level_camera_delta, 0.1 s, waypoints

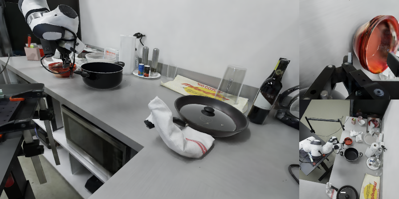R -471 239 870, -41 76 50, -47 -65 60, 60. Camera 360, 5 43 90, 99 -12 0

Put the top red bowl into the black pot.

R507501514503504501500
